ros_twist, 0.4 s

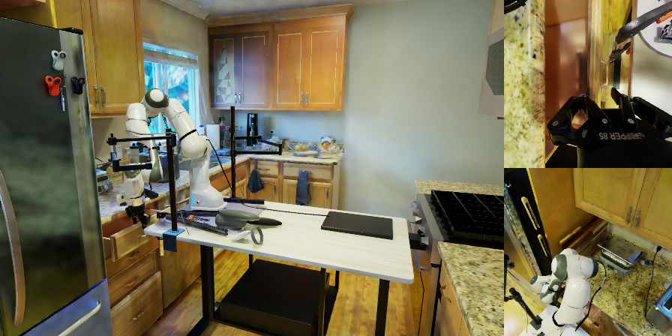R 195 281 -55, 24 -33 -91, -97 -1 -24, 50. Camera -934 1558 578, 36 -91 -20, -93 -37 0

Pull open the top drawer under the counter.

twist: {linear: {x: 0.000, y: 0.000, z: 0.000}, angular: {x: 0.01, y: 0.01, z: 0.01}}
gripper: {position: 0.050}
